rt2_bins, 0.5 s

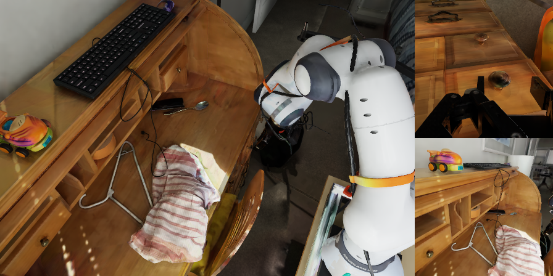R 408 -376 -76, 35 22 -91, -8 98 20, 60. Camera 236 414 963, 29 -54 -79, -88 -47 0

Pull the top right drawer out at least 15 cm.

0 134 131 113 128 128 128 83
